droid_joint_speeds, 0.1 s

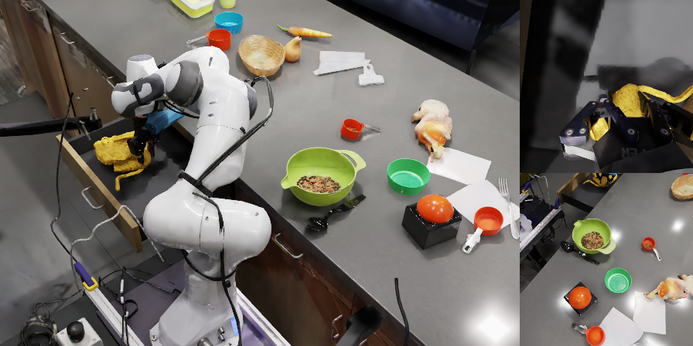R joints 41 59 38 -85 -34 125 -21, 205 646 -91, -13 -7 -99, -94 -30 15, 47. Camera -421 -673 1138, 47 56 -68, 77 -64 0

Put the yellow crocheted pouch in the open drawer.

[0.01, 0.04, -0.02, 0.01, -0.02, 0.04, 0.00, 0.92]
